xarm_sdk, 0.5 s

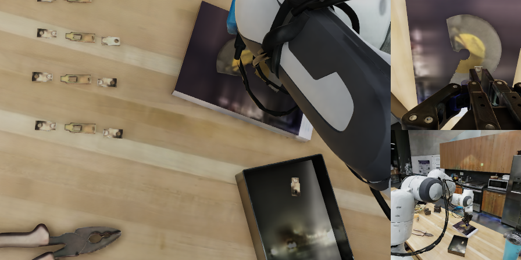R 594 -107 51, -1 -3 -100, 94 -33 0, 11. Camera 297 206 695, 27 -27 -92, -7 -96 26
arm.set_servo_cartesian([593.9, -106.7, 51.2, -180.0, 2.1, 70.6])
arm.set_gripper_position(109)

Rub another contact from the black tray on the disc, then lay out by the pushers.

arm.set_servo_cartesian([600.0, -104.4, 30.2, -180.3, 0.4, 70.0])
arm.set_gripper_position(0)
